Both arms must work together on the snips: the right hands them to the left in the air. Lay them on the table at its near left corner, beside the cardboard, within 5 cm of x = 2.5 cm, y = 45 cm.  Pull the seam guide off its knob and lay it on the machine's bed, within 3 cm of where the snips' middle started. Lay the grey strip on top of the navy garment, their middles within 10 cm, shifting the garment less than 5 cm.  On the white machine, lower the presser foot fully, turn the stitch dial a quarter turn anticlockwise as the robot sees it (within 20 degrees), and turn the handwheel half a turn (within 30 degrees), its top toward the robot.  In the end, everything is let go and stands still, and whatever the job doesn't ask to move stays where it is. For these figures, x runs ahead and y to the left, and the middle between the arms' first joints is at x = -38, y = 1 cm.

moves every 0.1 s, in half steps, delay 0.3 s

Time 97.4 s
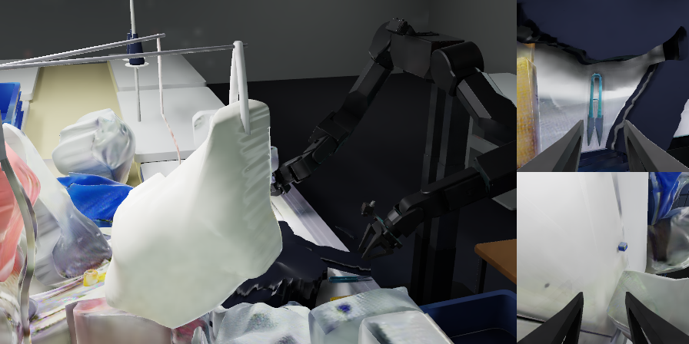C519 R503700770417552522450415515043e571658831 L570694634429570493491500600041e672623638

R527492478
R524494480
R524498482e525516490
R522498481e528518489
R521500483495502497500
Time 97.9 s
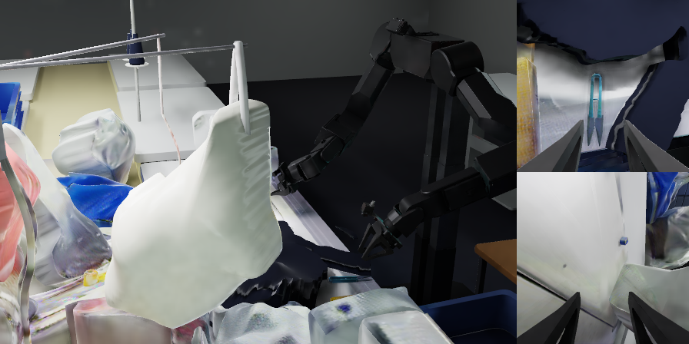C519 R509699770418552523451415517049e576660832 L570694634429570493491500600041e672623638

R514496487
R509494488
R509498488
R507500489e515510492
R503498490e513508491
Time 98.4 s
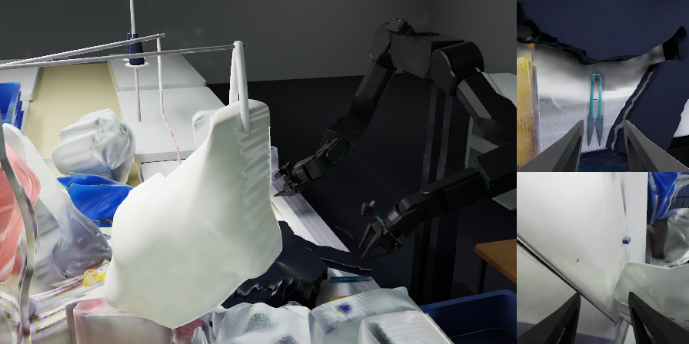C519 R514699768418552522450415516049e580662831 L570694634429570493491500600041e672623638

R505500491
R501498490
R501498490
R500500492
hold
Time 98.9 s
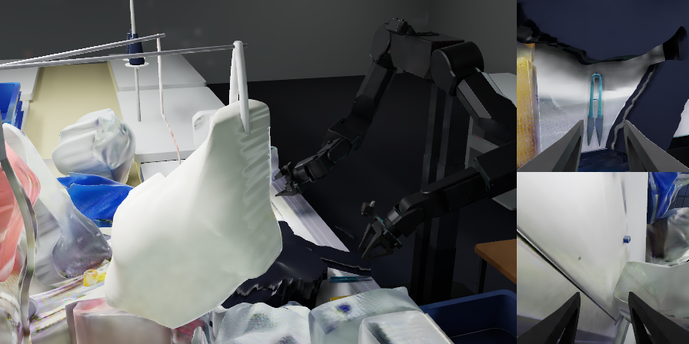C519 R514699768418552522450415516049e581663831 L570694634429570493491500600041e672623638

hold
hold
hold
hold
hold
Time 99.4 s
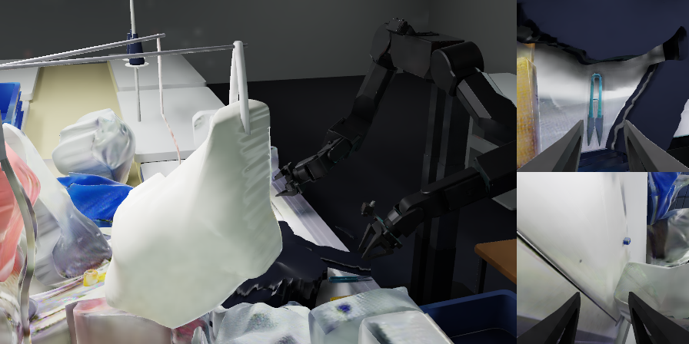C519 R514699767418552522450415517049e581663830 L570694634429570493491500600041e672623638

hold
hold
hold
hold
hold
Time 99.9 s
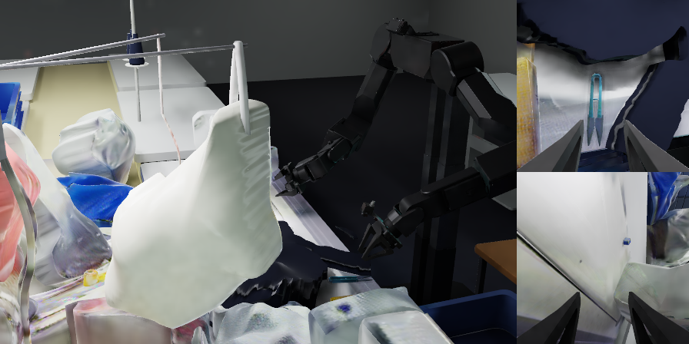C519 R514699766418553522450415517049e581663830 L570694634429570493491500600041e672623638

hold
hold
hold
hold
hold
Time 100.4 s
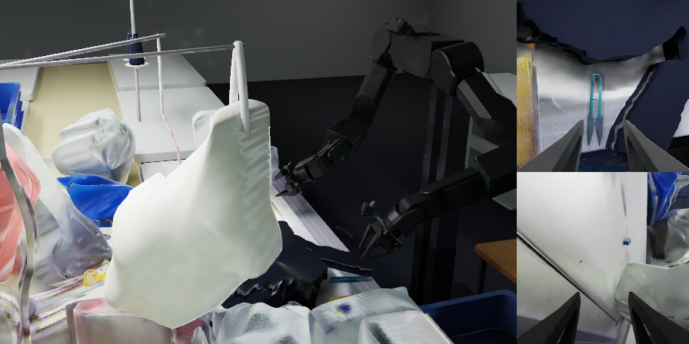C519 R514699766418553522450415517049e581663830 L570694634429570493491500600041e672623638

done
